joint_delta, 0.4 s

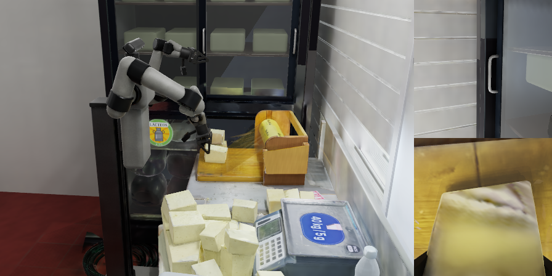R joints -67 -2 -98 -100 -43 18 -72, 294 175 92, 30 1 -95, 0 100 1, 59. L joints 27 55 119 -127 -11 -86 -72, 245 435 494, 90 33 -29, -35 94 -1, 89. Camera 498 -1750 857, -10 93 -34, 99 11 0

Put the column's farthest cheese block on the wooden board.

R501501500501499500502530 L498499498503498495501499
